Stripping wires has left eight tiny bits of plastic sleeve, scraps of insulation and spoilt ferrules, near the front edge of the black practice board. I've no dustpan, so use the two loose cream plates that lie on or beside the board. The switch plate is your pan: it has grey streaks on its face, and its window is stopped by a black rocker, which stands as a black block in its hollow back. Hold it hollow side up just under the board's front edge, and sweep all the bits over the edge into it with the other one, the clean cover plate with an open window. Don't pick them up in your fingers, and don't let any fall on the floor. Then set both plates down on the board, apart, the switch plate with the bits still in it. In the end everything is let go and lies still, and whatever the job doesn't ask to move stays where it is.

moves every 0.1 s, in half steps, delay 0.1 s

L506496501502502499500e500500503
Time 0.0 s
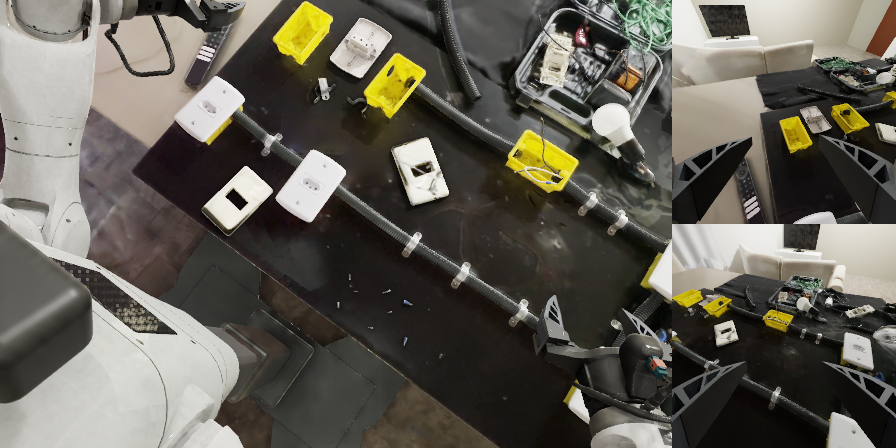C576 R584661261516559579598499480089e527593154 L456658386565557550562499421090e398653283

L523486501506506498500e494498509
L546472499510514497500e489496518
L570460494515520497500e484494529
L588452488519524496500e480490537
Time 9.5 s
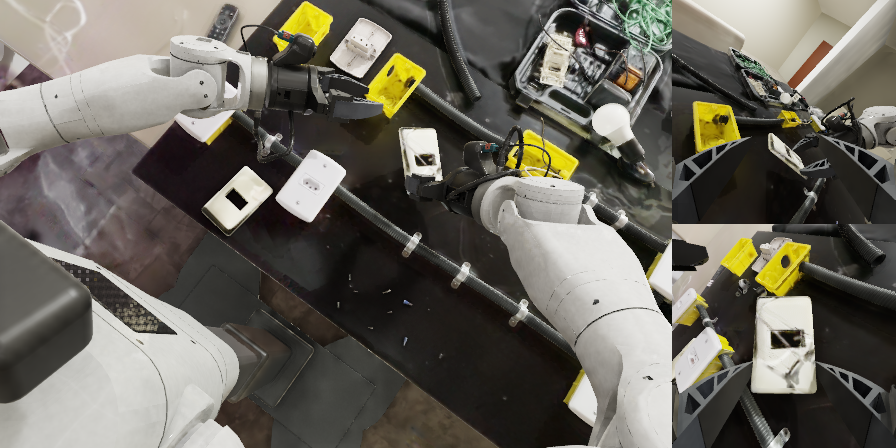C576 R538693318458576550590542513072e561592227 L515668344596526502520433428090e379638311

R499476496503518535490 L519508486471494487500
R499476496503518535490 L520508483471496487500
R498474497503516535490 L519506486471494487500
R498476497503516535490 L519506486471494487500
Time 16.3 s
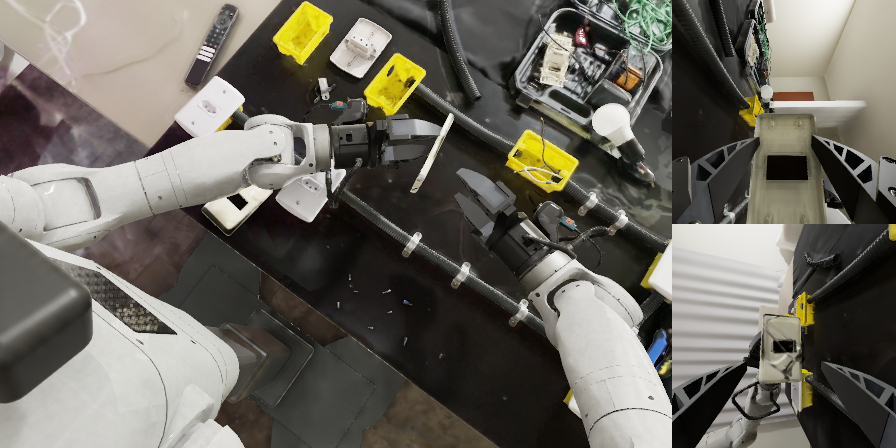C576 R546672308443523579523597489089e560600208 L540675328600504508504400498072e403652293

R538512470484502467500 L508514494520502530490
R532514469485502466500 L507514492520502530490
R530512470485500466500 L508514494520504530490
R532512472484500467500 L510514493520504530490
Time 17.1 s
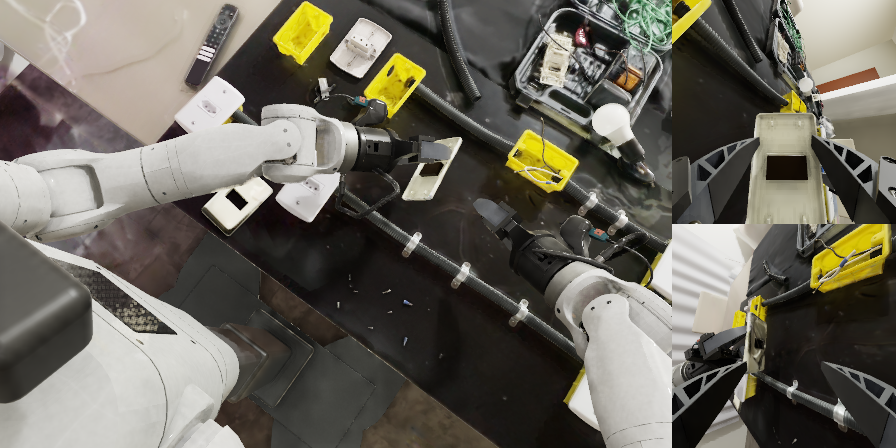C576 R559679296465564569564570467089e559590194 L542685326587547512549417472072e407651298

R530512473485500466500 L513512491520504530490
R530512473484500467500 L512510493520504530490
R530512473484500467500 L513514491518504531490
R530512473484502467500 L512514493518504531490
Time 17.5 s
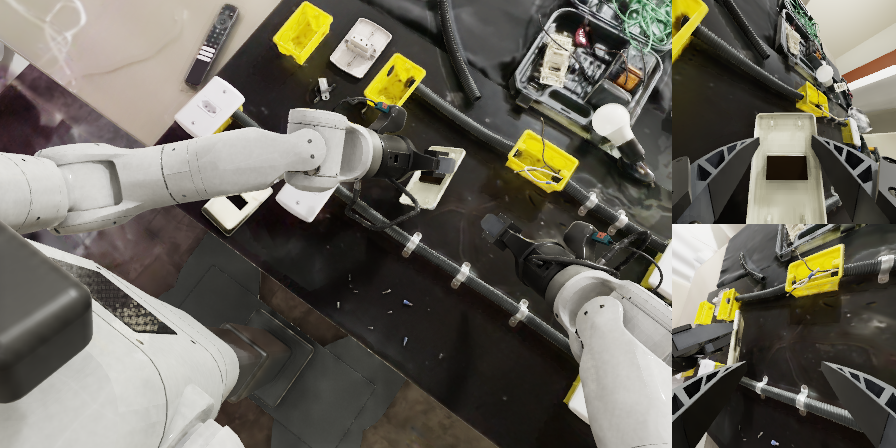C576 R566682290483578560578548460089e557588189 L543689324574565518566435461072e415649300

R527512473484502467500 L514512492518504529490
R527512473485500466500 L514512492520504530490
R528512474485500466500 L513514491518504531490
R529514472484500467500 L516512491518502531490
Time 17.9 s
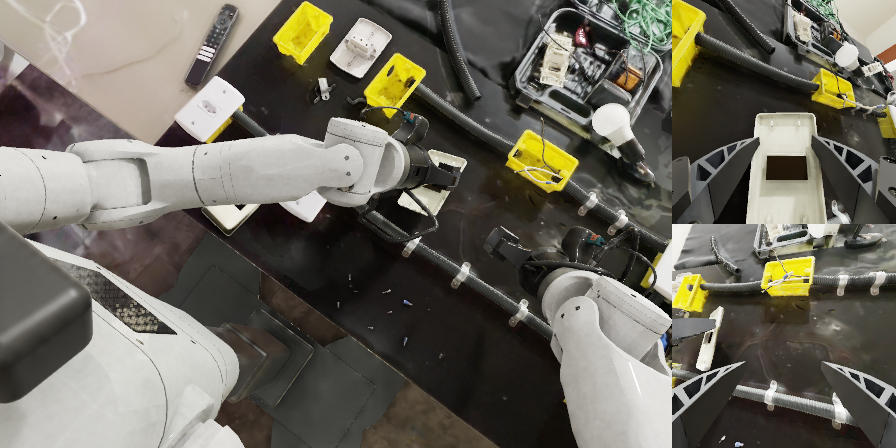C576 R573685284504586551587522455089e556587187 L544694323558577526577458452072e427647300

R524512475484500472500 L512514493520502530490
R519510479487500475500 L515514489520504530490
R509506491493498488500 L511522495516504528490
R499504498 L511522495514504522490
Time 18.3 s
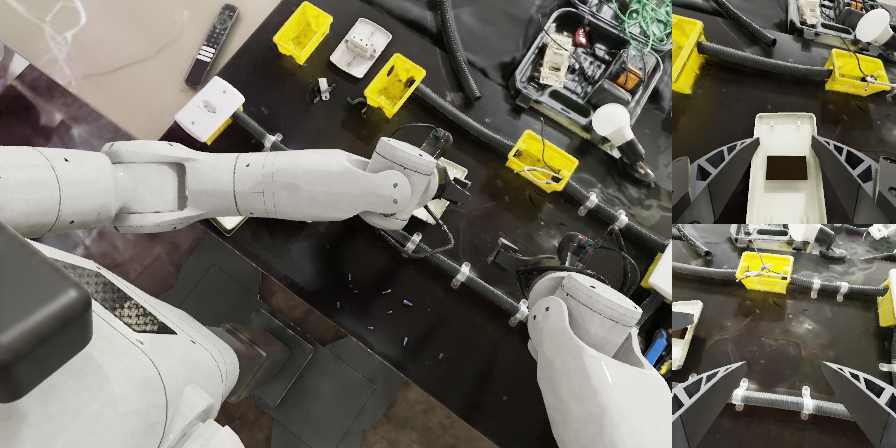C576 R578687280521588542589501454089e556587187 L545698322540585535583483447072e439642298

L504520499511502519490
R502502499 L505512496507500512490
L504508499505500506490
L503510500504500505490
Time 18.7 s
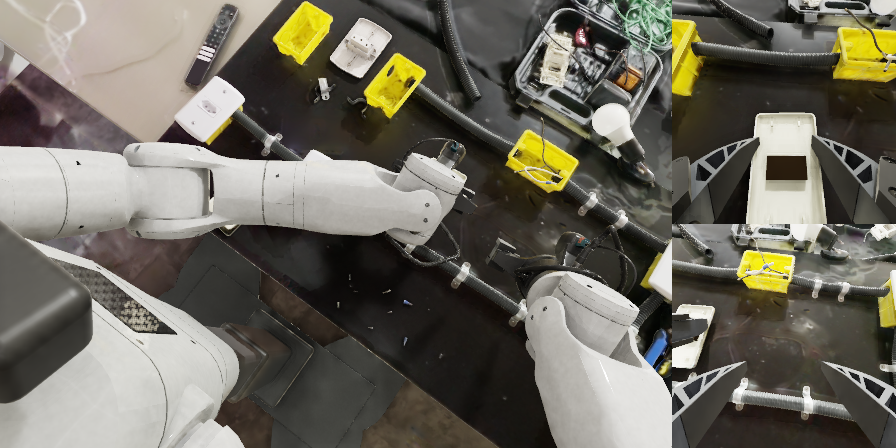C576 R577687280521588542589501454089e557587187 L546702321530586540584496445072e447638296

L501510502504500505490
L503508500504500505490
L503506500
L503506500e504492509
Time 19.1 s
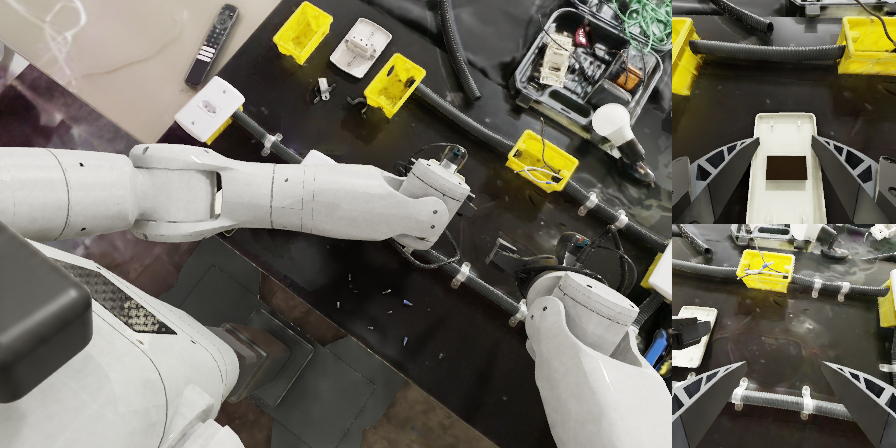C576 R578687280521588542589501454089e557587187 L546704322527587542584500445072e450637295

L501508502e504494512
L500506503
L497506502
L496504501
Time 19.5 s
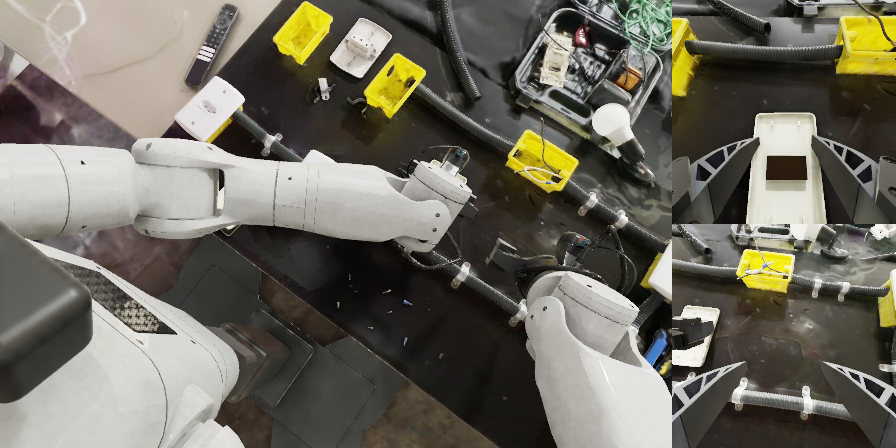C576 R578687280521588542589501454089e557587187 L547705321528586542583500445072e450636296

L496504501
L496504501
L496504501
L496504501
L497504500
L497502500501500502519
L497500500501500502519
L499496498500500500514
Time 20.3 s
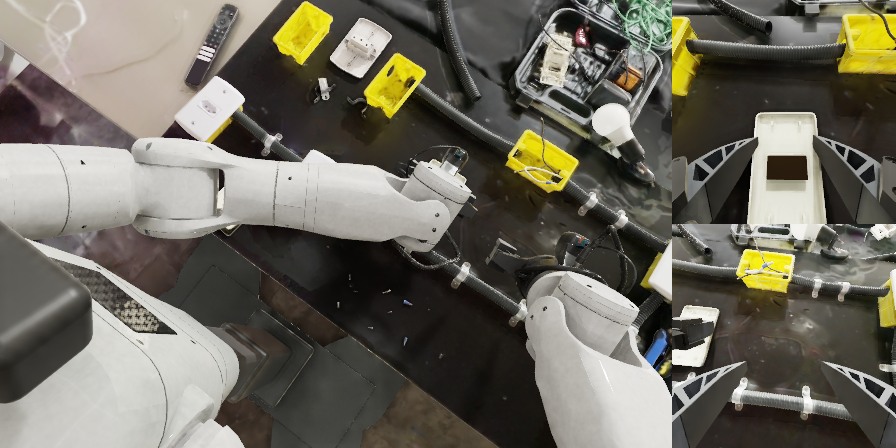C576 R578687280521588542589500454089e557587187 L546705322527586543584501445081e450636296

L502492499
L498466497
L494442495
L472442493502508496500
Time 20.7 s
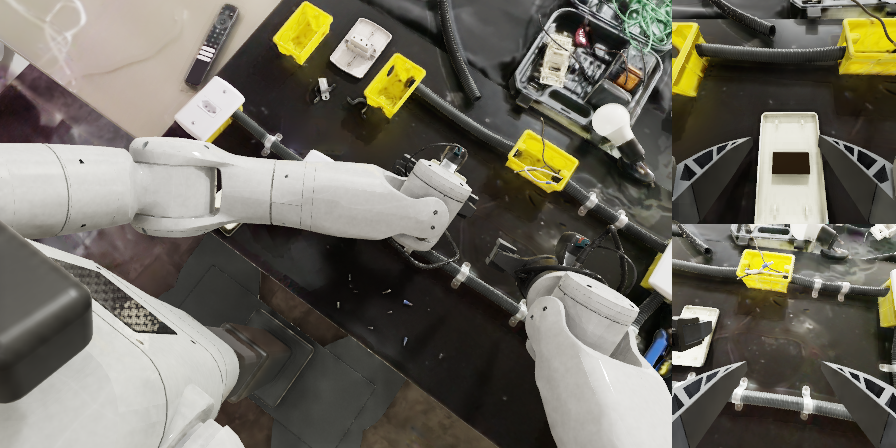C576 R578687280521588542589500454089e557587187 L545701322526587543584501445089e448637297

L450456492502514496500
L435470496500514497500e422532532
R494502505 L434474494502514496500
R485502511500502500500 L432478495503516498500
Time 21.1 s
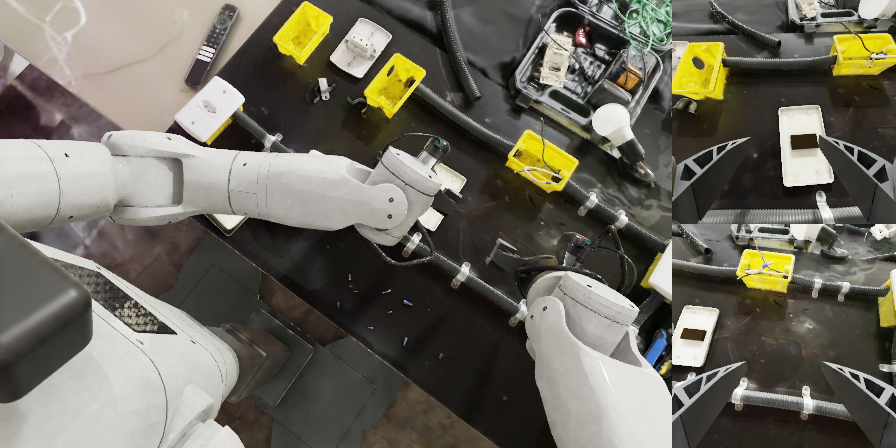C576 R578687280521588542589500454089e557587187 L535692320532585541579500438089e436642302

R478502514 L428482493503516498500
R481502511 L450486497502510499500
R477502517500502500500 L449492495502506499500
R468504524 L440490492500506497500
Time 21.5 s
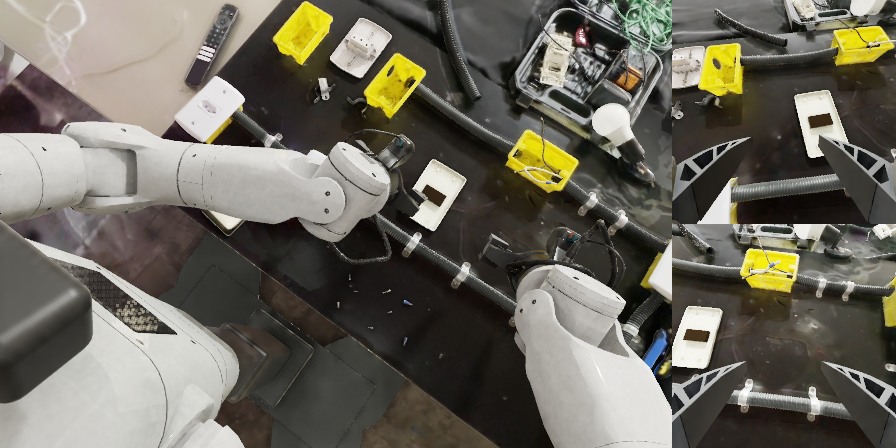C576 R575688281522589541588500453089e558588189 L523689319536585539573500432089e422645306

R457504529500502503500 L425492493
R470502520 L448494493502504499500
R469500522 L451496494
R464502526501502502500 L440498492e439506488
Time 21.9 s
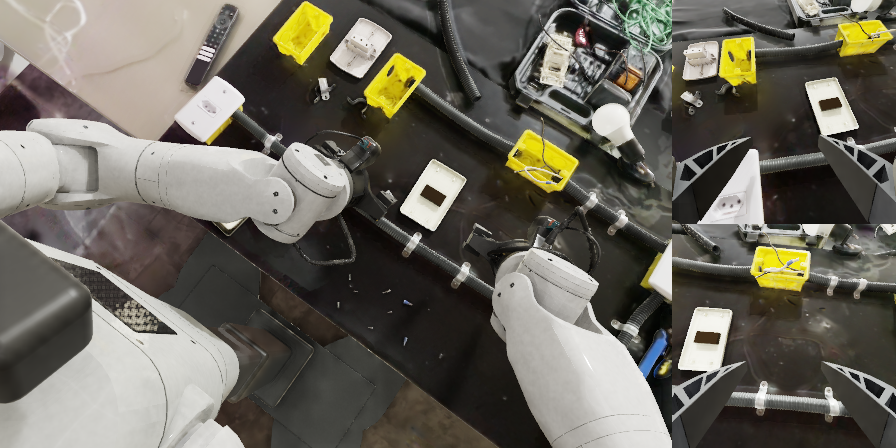C576 R569689285523589540587500451089e559588194 L512688318538584539571500430089e410646307

R455504533501502502500 L424500491500498500500e428506483
R469502525 L447502492
R468502524500500503500 L448500493
R466502525498504501500 L439496495500498500500
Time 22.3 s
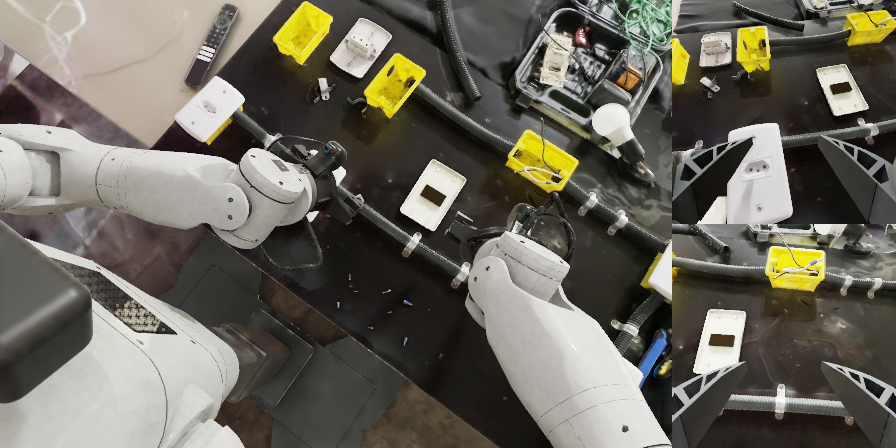C576 R563690290523589539586500450089e561589200 L499688316538584539571500430089e398647306

R458502531 L425500493
R468500524 L449500495
R468502524501502502500 L448500493502498499500
R464502526 L438496493e434484484
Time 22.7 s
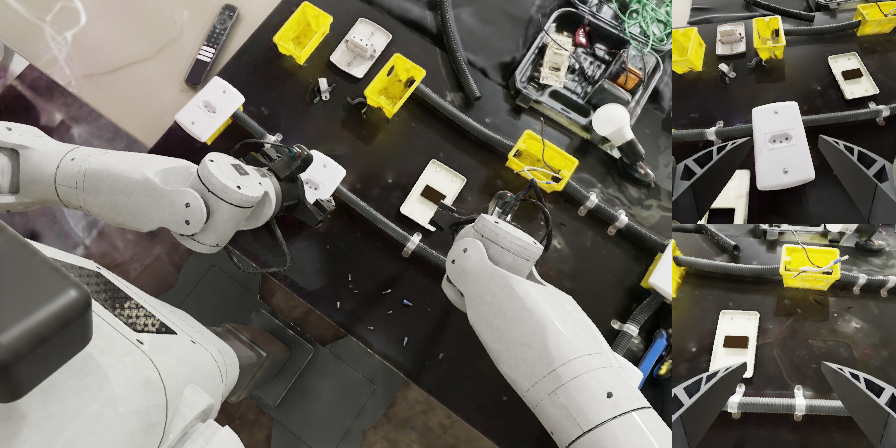C576 R557690294524589538585499448089e562590207 L488688315537584539572500431089e386644306

R455504530500502503500 L425500488500498500500e423476482
R469502522 L447502492
R472506523 L448500493
R470510524500504500500 L438498493500498500500
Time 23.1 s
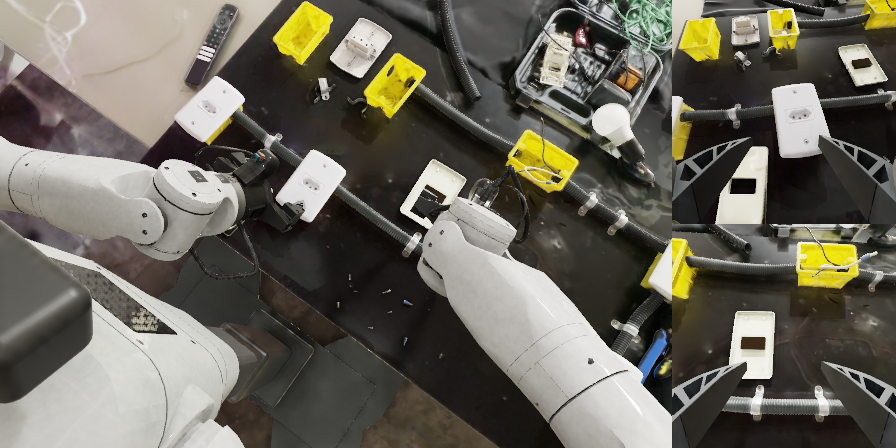C576 R550691299523590537584500446089e562592214 L476688314537584540573500432089e374639304

R458512528 L424500491
R471508521 L448500493
R477512517 L456510497e459470491
R482516516 L462516498502498499500e462470488
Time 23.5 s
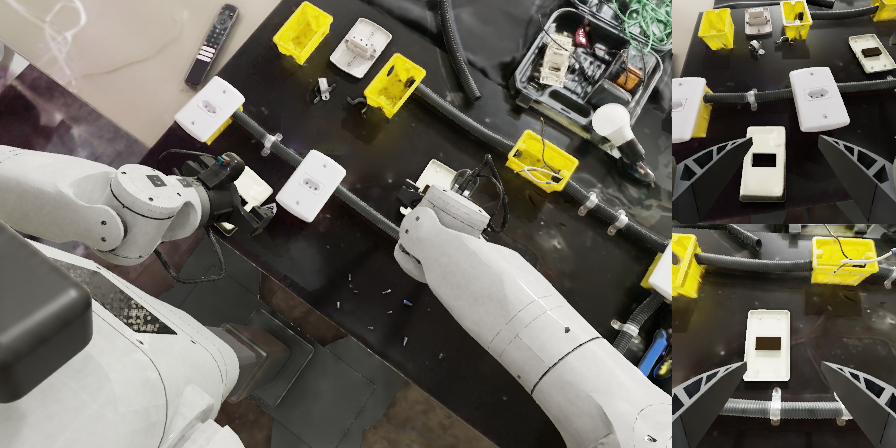C576 R544694303524590537584500445089e561594220 L464689313537584540573500432089e363631305

R477516517 L458522493
R482512513 L468516494
R487508509 L478510497
R493506508 L487512499
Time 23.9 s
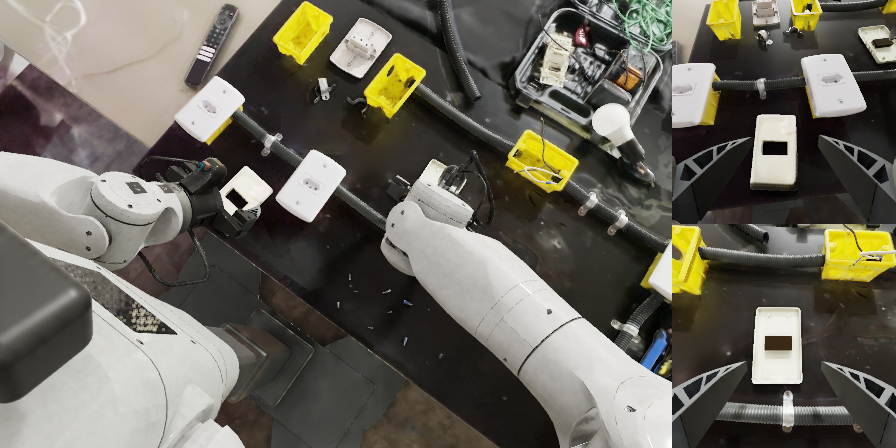C576 R541697306524590537584500446089e561597225 L457692312536584541574500433089e357626304

R495506506 L494514499
R494504505 L494514499
R494504505 L497510500
R496502505 L497510500
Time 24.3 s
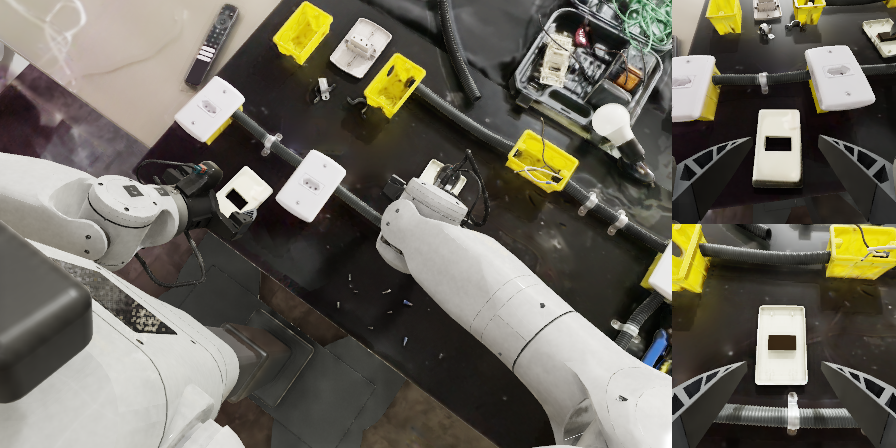C576 R540698307524590537584500446089e560597226 L455695312536584540574500433089e356624304

R496502505 L497510500
R496502505 L497510500
R495502504 L497508500
hold
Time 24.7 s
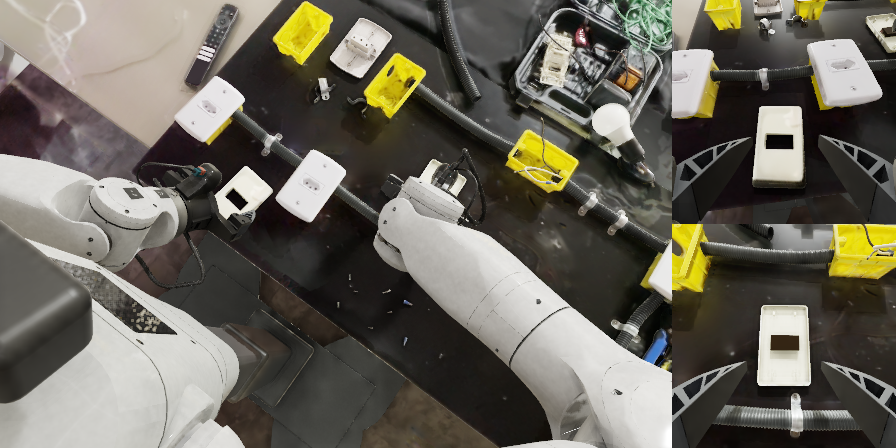C576 R539699307524590537584500446089e560598227 L455697312536584540574500433089e356624304

hold
hold
hold
hold
hold
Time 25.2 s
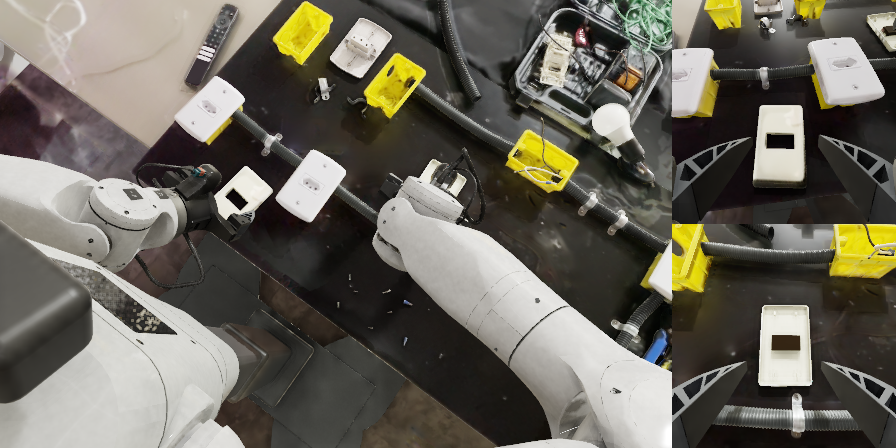C576 R539699307524590537584500445089e560598228 L454697312536584541574501433089e356624304

R503516500 L499512506
R503530500 L495522511
R502530499 L494522512
R500524497 L496520508
R500520500 L499518506
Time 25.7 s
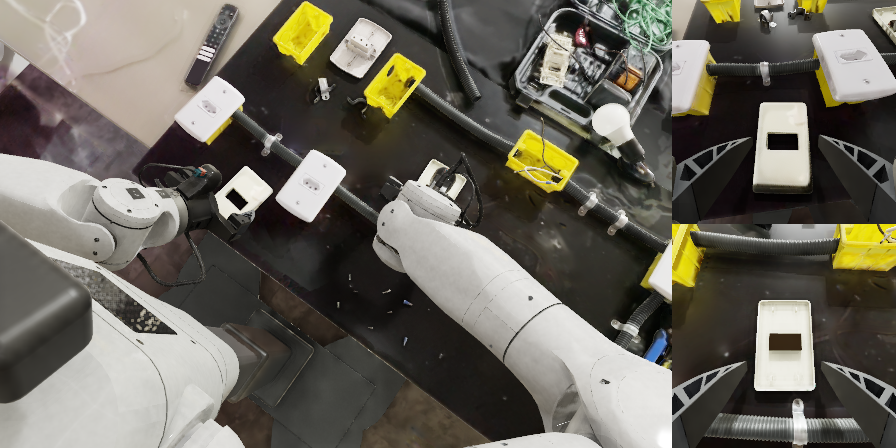C576 R539703308524590537584500445089e559600229 L454701313536584540574500433089e356623304

R500518500 L500516503
R500514500 L500510503
R500508500 L501510502
L501510502
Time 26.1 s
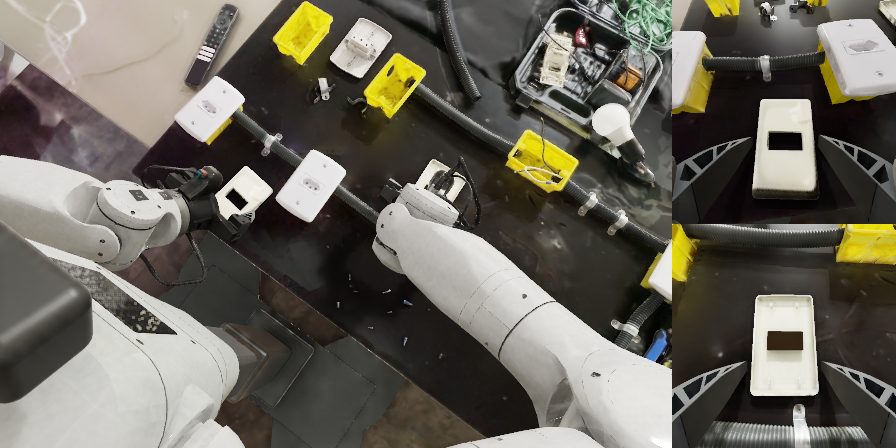C576 R539706308524590537584500445089e559602230 L453704314536584541574500433089e356624304

L503510500
L501510502
L503508500
L501504502
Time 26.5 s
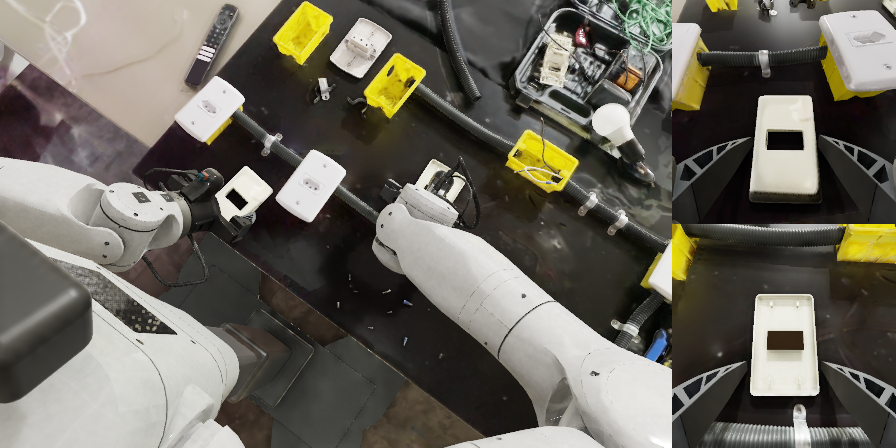C576 R539706308524590537584500445089e559602230 L453706314536584540574500433089e356625304

hold
hold
hold
R500500500500500500488 L501492502500500500493
R500500500500500500488 L501486502500500500493
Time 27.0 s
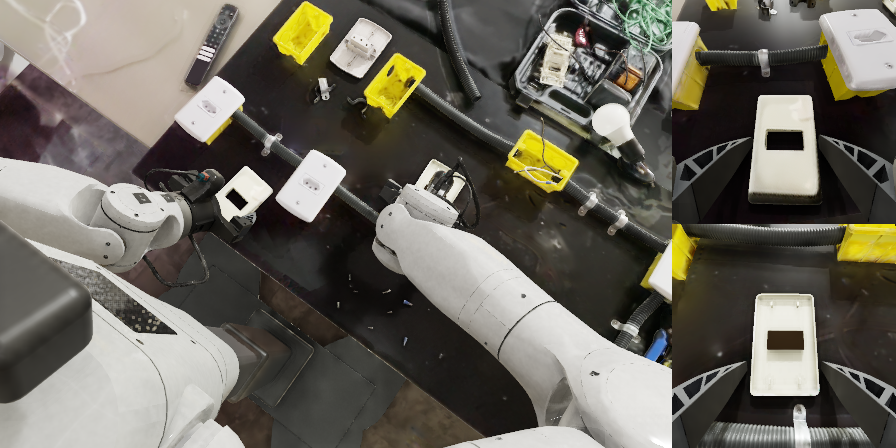C576 R539706308524590537584500445087e559602230 L453706314536584540574500433088e356625304

R500500500500500500471 L502488503500502500469
R500500500500500500477 L502494503500500500473
R500500500500500500485 L502496503500500500484
R500500500500500500485 L502496503502500499485
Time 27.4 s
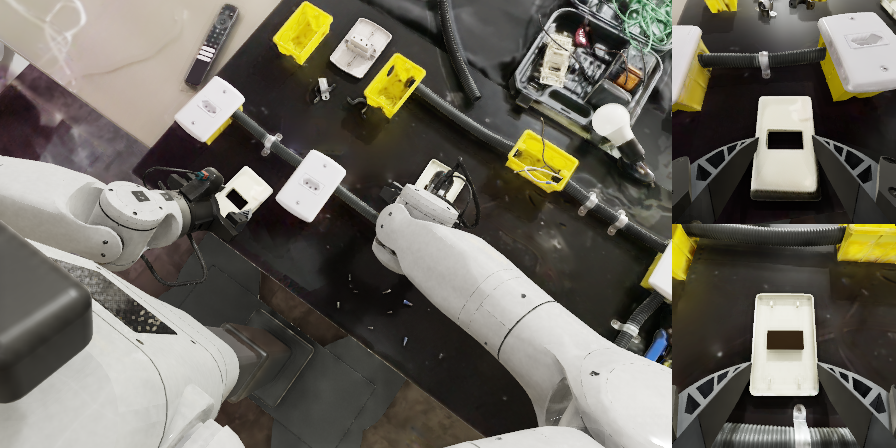C576 R539706308524590537584500445072e559602230 L453705314536584540574500432072e356624304

R500500500500500500485 L502496503502500499485
R502474493 L497486492500514500490
R505448489 L490476483500530500490
R508446467 L485482483500534500490
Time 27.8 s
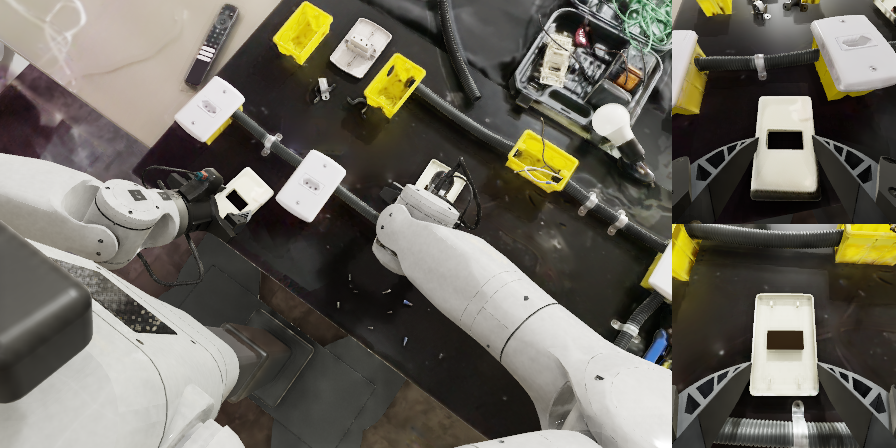C576 R539704307524590536584500445072e559600228 L453703312539584537569500428072e355622305

R508456447 L484492485501532502490
R506470441 L487496489503524500490
R505482439500502500490 L491498487503522500490
R506494431 L494498485500526500490
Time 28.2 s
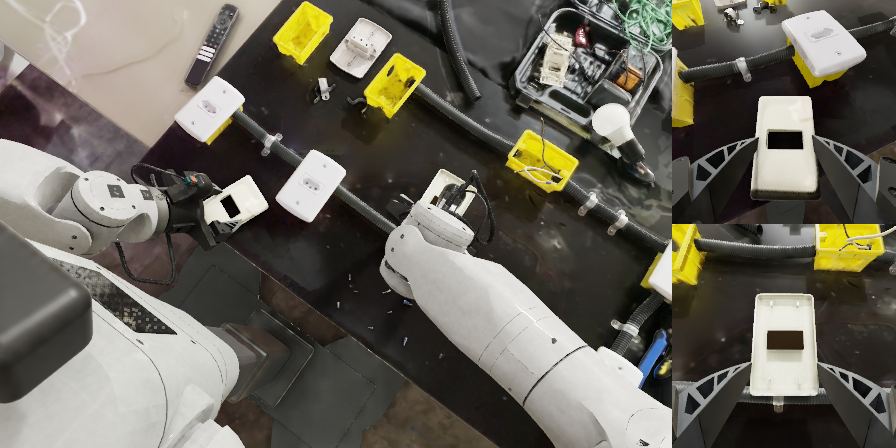C576 R541696298524590537584500445072e561595217 L451702309546584529553500415072e352612310

R507500421498504501490 L494496485500526500490
R503500450 L494496495503516500490
R502498452 L500498490501516502490
R504498440 L504498482500522500490
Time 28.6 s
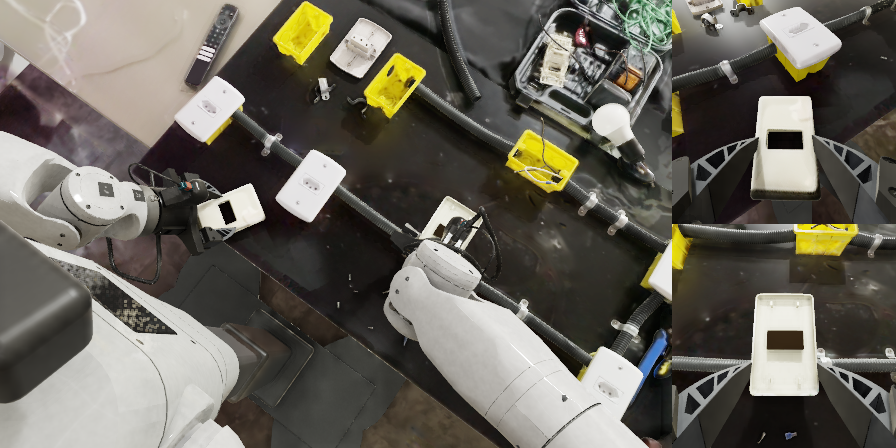C576 R542696286524590536583500444072e561594206 L450701306550584521539500408072e351607312

R505500422498504501490 L507496482502526499490
R502500452 L503500490501516502490
R495502452 L506500491501514502490
R491500440 L511498482500522500490
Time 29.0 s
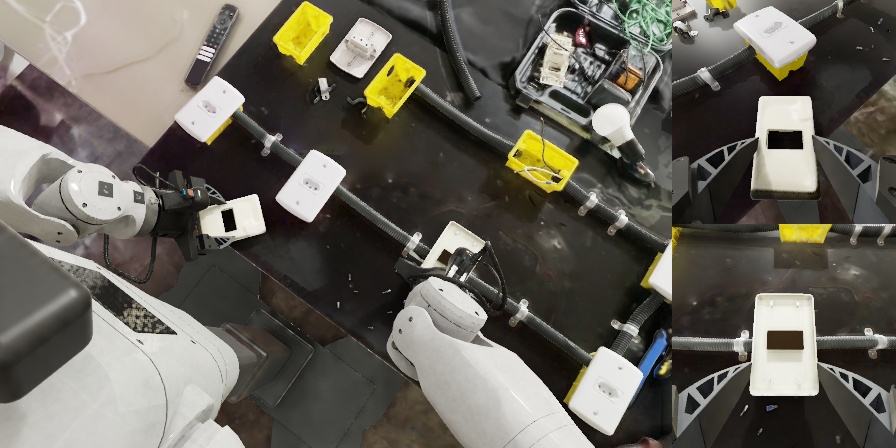C576 R543695275525590536582500443072e559592195 L451701302552584514525500403072e351606313

R490504418498504501490 L516498478502526499490
R492502449 L510500490502514499490
R485504452 L512500489500514500490
R477502445 L516500481500522500490
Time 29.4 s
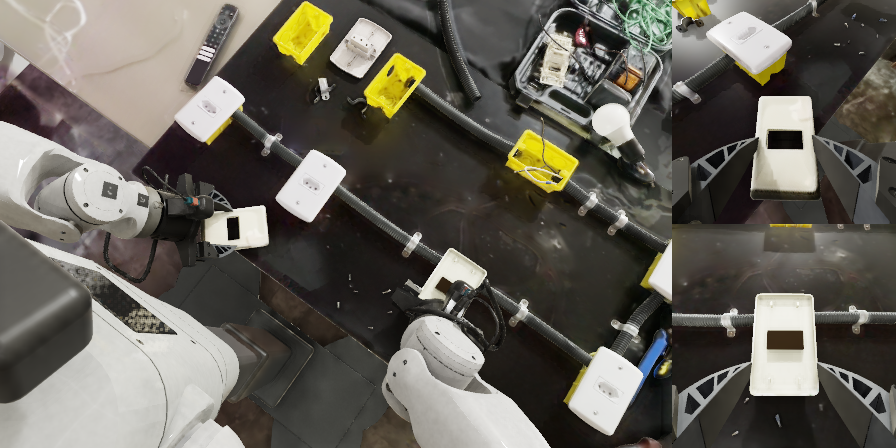C576 R541696263525590536582500442072e555590184 L453701298554584506512500401072e351606314

R470508425 L522496479502526499490
R481504454 L513498488502516499490
R475506456 L522498486501514502490
R466504450 L530500476501522504490
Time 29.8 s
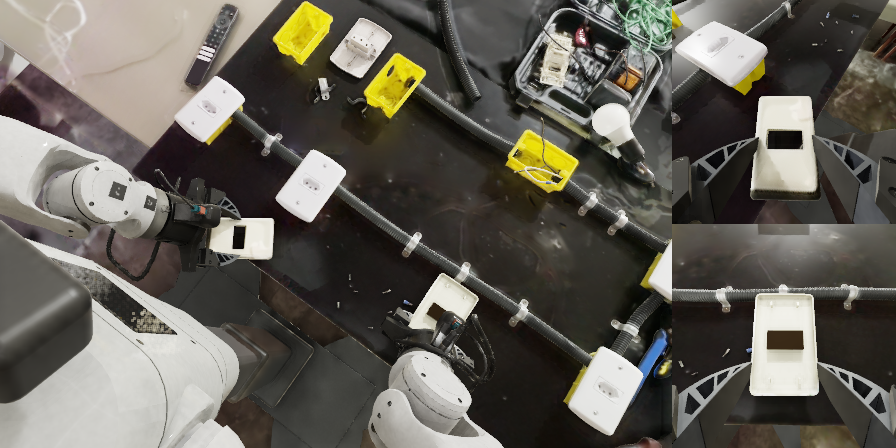C576 R537697253526590536582500442072e551588176 L456701294553585498497500400072e353608315

R455510431 L544494473501524502490
R474506457 L528494487502514499490
R472506458 L541494485502510503490
R467504452 L555496477503510510490
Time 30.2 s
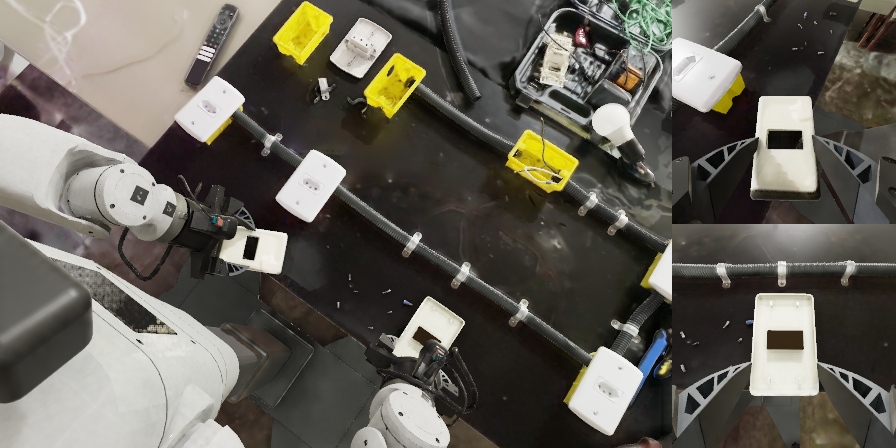C576 R531698243526590536582500442072e547587171 L461701290550586492484500401072e358616315

R456510433 L584488469501512509490
R471506457 L557490480501508504490
R471506457 L557492483501506502490
R466504450 L553502481501506509490e604508568
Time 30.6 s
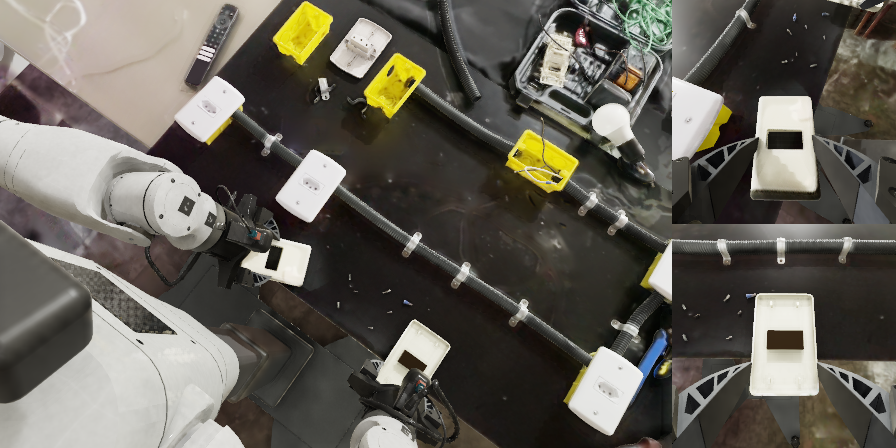C576 R525700234525590536582500442072e545585168 L472700285543590490478500402072e370628316

R456510430 L574496483505510506490
R473508456 L552492504507508502490
R475510456 L532502506504504499490e551488532
R469510451 L520518503e537488523
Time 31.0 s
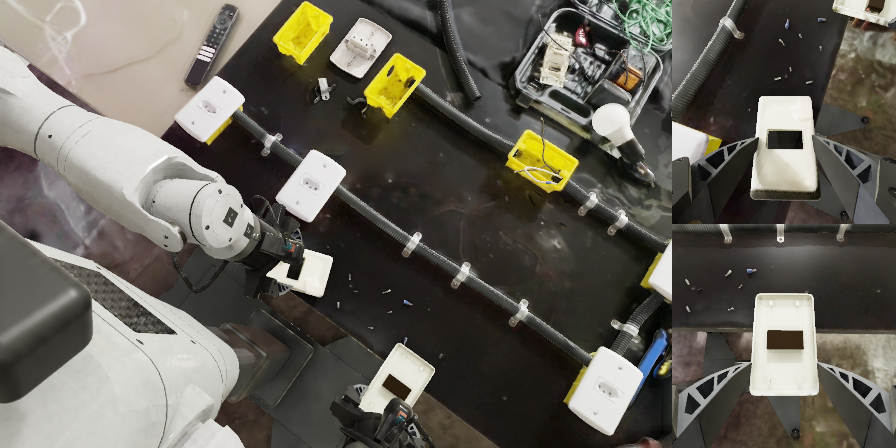C576 R519701224525590536581500442072e544584167 L481701282538592489474499403072e387629326

R461514437 L521520505
R475508459 L515510504
R485522476495500504490 L506504501
R493532488495500504490 Le519478523
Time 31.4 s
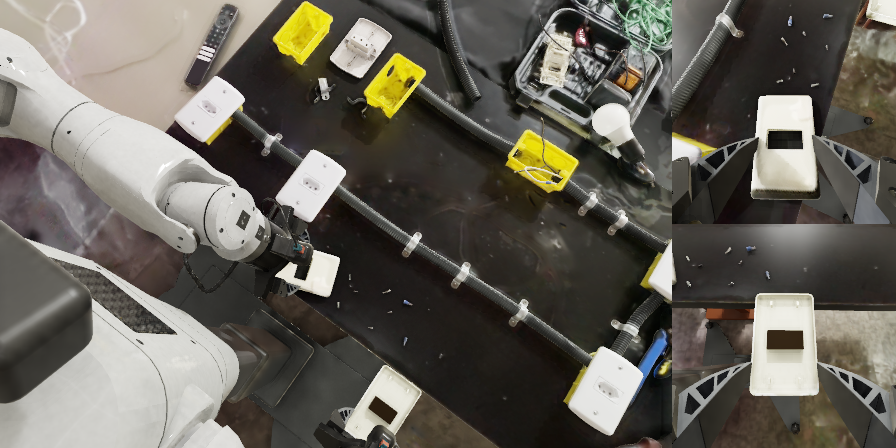C576 R513703216525590535581500442072e547586170 L484703282538592489474500403072e392628328

R493532490495498504490 Le524472530
R494526492494498502490 L501500509
R496522495 L503500508
R497518500497500502490
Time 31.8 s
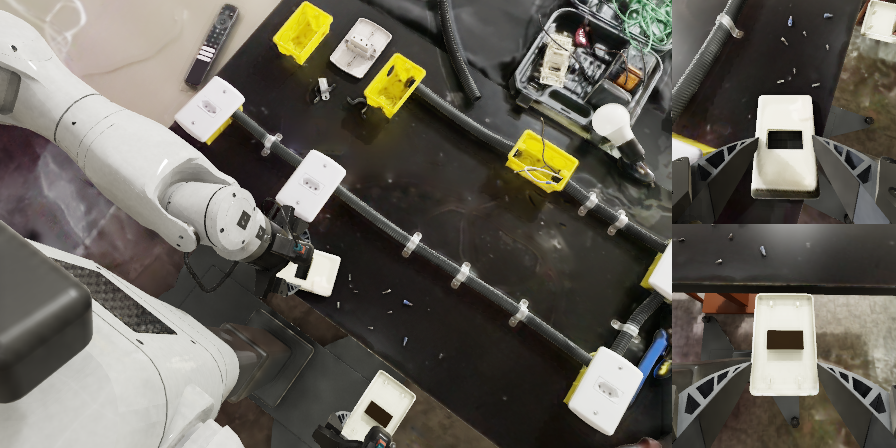C576 R512709214523592532581500442072e551592178 L484703282538592490474500404072e395625331

R500516500 Le525472524
R501512502 Le528466529
R501512502 L500498507
R502512499498500501490
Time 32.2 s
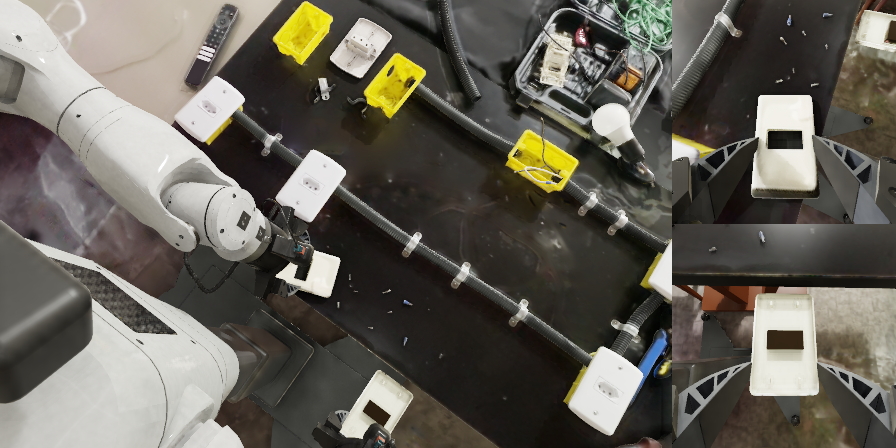C576 R512712213522592531581500442072e553596182 L484704282538592489474500404072e397622334

R502512499
R501508502 Le524474520
Le523476518
L502498506
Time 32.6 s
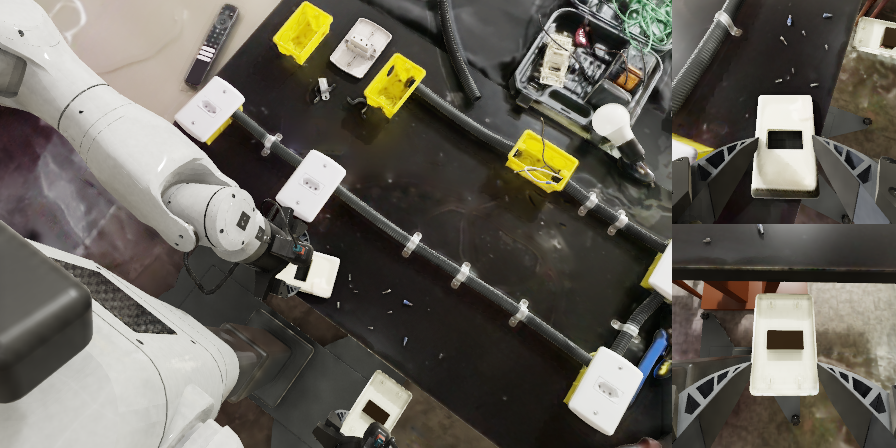C576 R511714214521593531582501442072e554597184 L484704282538592489474499403072e399621335

hold
L498502497
L498502497
hold
